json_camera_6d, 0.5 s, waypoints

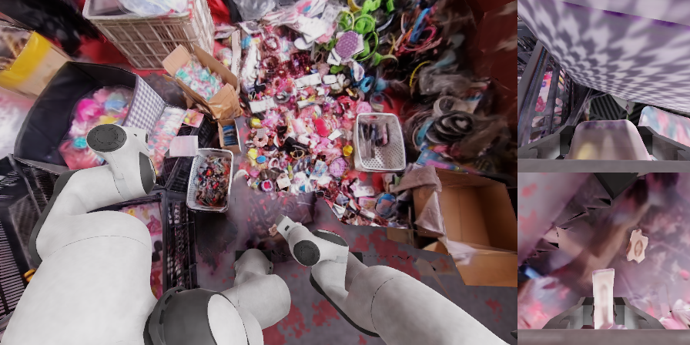R 164 256 742, 10 11 99, -78 -61 15, 21. L -429 -33 614, -37 15 92, 1 -99 16, 65. Camera 859, -4 -19 -98
{"right": {"position": [0.164, 0.256, 0.742], "rotation": [-0.619, 0.785, -0.023, -0.778, -0.610, 0.151], "gripper": 0.021}, "left": {"position": [-0.429, -0.033, 0.614], "rotation": [-0.929, -0.070, -0.362, 0.010, -0.986, 0.164], "gripper": 0.065}}

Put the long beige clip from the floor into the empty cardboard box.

{"right": {"position": [0.162, 0.253, 0.742], "rotation": [-0.617, 0.787, -0.014, -0.780, -0.609, 0.147], "gripper": 0.019}, "left": {"position": [-0.432, -0.036, 0.617], "rotation": [-0.929, -0.069, -0.365, 0.009, -0.986, 0.164], "gripper": 0.063}}
